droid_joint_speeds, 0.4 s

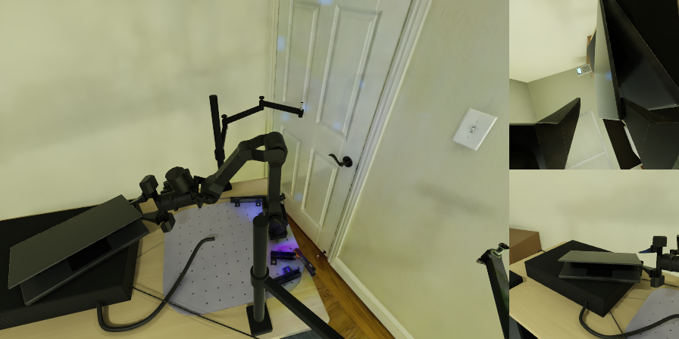R joints -5 91 39 38 0 106, 456 -35 173, 97 -8 -24, -21 28 -94, 47. Camera 181 561 771, -13 -77 -63, -99 17 0

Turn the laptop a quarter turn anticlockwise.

[0.04, 0.11, 0.08, 0.06, -0.02, 0.01, 0.95]
